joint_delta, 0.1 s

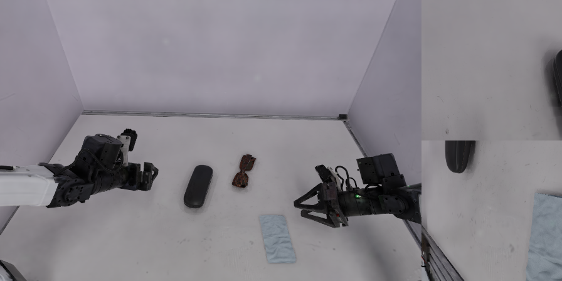R joints 15 67 27 -12 -48 34, 220 -211 113, 20 83 -51, 8 -54 -84, 49. L joints -34 77 35 6 -9 -19, 326 212 119, 74 -32 -59, -28 -95 17, 90. Camera -177 22 661, 76 0 -65, 1 -100 2

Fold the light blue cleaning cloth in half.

R523452641206602455541
